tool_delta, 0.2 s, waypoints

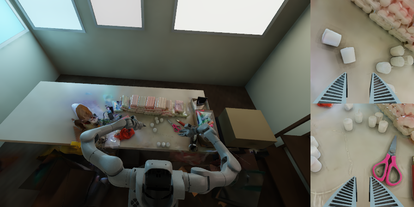R 298 1256 614, -53 80 26, 44 0 90, 28. L -96 1254 681, 31 88 37, 86 -42 28, 53. Camera 1327, 2 78 63, 100 -3 0

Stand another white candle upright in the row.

R500500500500500500502 L514497502503496496501
